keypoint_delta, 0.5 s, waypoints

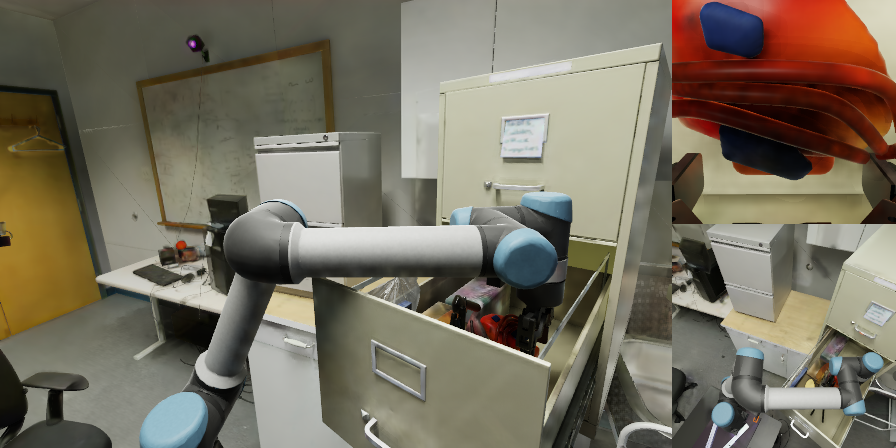R 362 406 552, 1 100 -1, 72 0 70, 85. Camera 645, -1 24 97, 100 5 0

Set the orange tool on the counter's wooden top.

R500510498503500504496501498
